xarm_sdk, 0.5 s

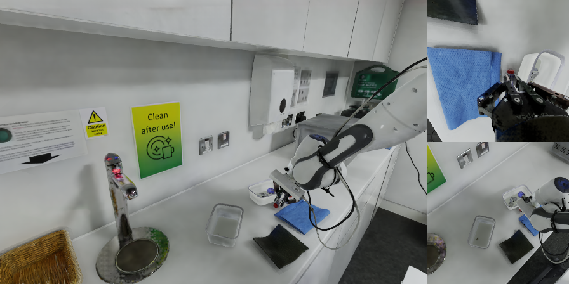R 577 -38 20, 33 3 -94, 94 4 33, 18. Camera 165 658 555, 74 -59 -33, -62 -78 1
arm.set_servo_cartesian([576.6, -38.0, 19.7, 160.9, -0.7, 92.5])
arm.set_gripper_position(172)

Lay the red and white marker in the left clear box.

arm.set_servo_cartesian([576.2, -40.3, 19.7, 161.2, -0.4, 92.6])
arm.set_gripper_position(0)
